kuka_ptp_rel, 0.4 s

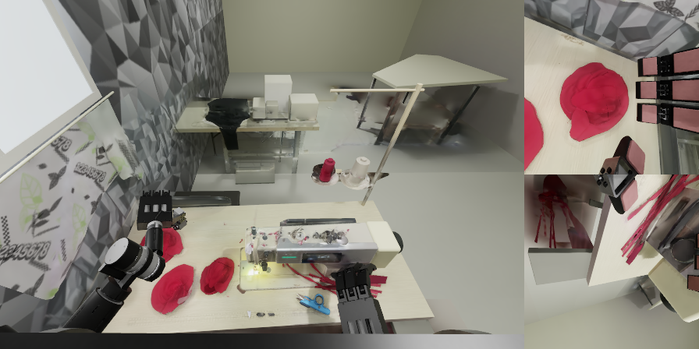R joints 59 -103 -84 -78 -17 -49 -41, 312 -311 89, 62 29 -73, 67 -69 29, 106, tips -33 87 165, 47 194 213, 44 219 188, 33 245 163. L joints 60 77 123 86 46 -55 130, 624 392 143, 64 -44 -63, -44 -88 17, 42, tips -22 -99 157, -31 -140 156, -36 -161 132, -36 -179 105. Torso joints 14. Base. Camera 107 0 884, 73 1 -68, 0 -100 -1

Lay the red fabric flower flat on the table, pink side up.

R: PTP_REL {A1 -1.73, A2 -0.39, A3 -2.65, A4 -1.55, A5 2.41, A6 0.61, A7 -3.19}
R: SET_index({index_x -5.6, index_y 2.9, index_z 3.0})
R: SET_middle({middle_x -7.6, middle_y 4.5, middle_z 4.5})
L: GRIP(41.6)
SET_base({forward 0.0, left 0.0, turn_left 0.06})
